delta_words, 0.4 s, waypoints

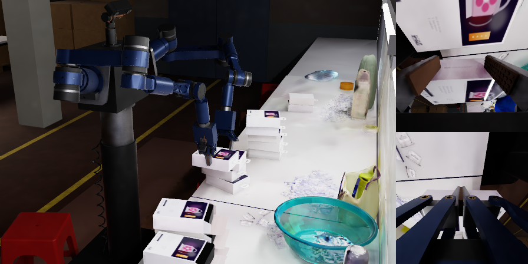R 44 751 1708, 12 96 24, -91 1 42, 0. L 102 766 1839, -10 94 -32, 91 -5 -42, 71. Camera 946, 0 34 94, 100 0 0

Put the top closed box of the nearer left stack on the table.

R left 9 down 11 near 19 tipaway 0 L left 14 down 11 near 22 ccw 1 close 1
